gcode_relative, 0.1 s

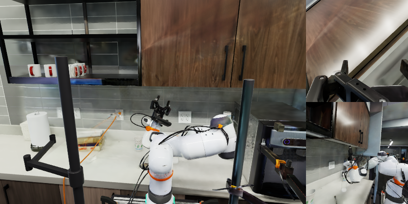R 435 6 537, 42 -31 85, 45 -75 -49, 88. Camera -768 -43 827, 96 10 -26, 10 -99 0

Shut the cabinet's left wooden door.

M2
